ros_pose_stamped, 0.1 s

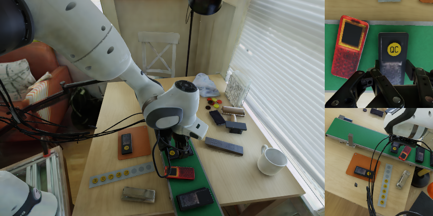R 553 -72 72, -1 -1 -100, 32 95 -2, 50. Camera 303 -359 679, 38 63 -68, 85 -53 -2
pose: {position: {x: 0.5530, y: -0.0723, z: 0.0722}, orientation: {x: -0.160, y: -0.987, z: 0.007, w: 0.006}}
gripper: {position: 0.0502}

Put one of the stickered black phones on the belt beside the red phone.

pose: {position: {x: 0.5595, y: -0.0678, z: 0.0583}, orientation: {x: -0.171, y: -0.985, z: -0.001, w: -0.001}}
gripper: {position: 0.0301}
